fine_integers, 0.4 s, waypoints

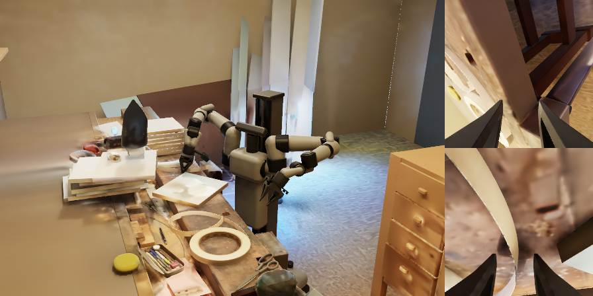R 304 -214 79, 18 -19 -97, 72 69 0, 34. L 350 320 102, 60 -27 -75, -49 62 -61, 34. Base. Camera 1641 1257 913, -70 -63 -34, -67 74 0
30410,-21389,7857,11379,26610,-1493,3418,34969,31976,10189,-9658,23690,-6922,3410,0,0,0

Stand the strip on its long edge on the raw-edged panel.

30481,-21265,7837,11287,26619,-1469,0,34969,31976,10190,-9656,23690,-6925,3466,-14,-9,-3
